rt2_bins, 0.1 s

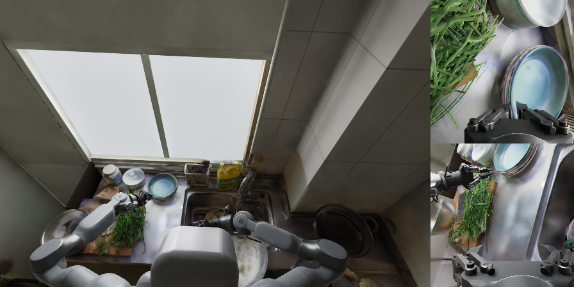R 377 18 417, 15 77 -62, 30 -64 -71, 89. L 596 326 307, 57 -26 -78, 71 -32 62, 12. Camera -58 -62 1542, 68 0 -73, 3 -100 3

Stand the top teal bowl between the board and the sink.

0 128 128 128 128 128 128 0 128 128 128 128 128 128 222
